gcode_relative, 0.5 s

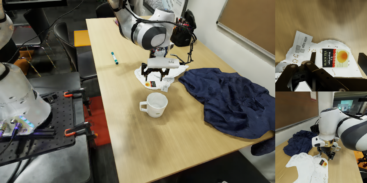R 575 48 62, 1 -2 -100, -96 28 -1, 76. Camera 264 -463 581, 28 63 -72, 94 -34 6

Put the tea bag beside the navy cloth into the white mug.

G91 G1 X-0.5 Y-0.2 Z0.3 A0.0 B0.0 C-0.2 S76.0
